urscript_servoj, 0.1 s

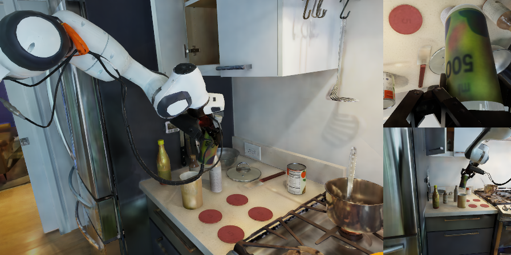R joints 9 23 -13 -103 37 156 -16, 770 -31 271, 54 14 -83, 21 93 30, 63. Camera -1 -569 565, 75 62 -25, 62 -78 -9
servoj([0.1551, 0.4004, -0.2266, -1.8016, 0.6538, 2.7195, -0.2736])
rq_move(73)

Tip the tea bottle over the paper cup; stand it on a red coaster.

servoj([0.1715, 0.4963, -0.2670, -1.7526, 0.5687, 2.8527, -0.3038])
rq_move(188)
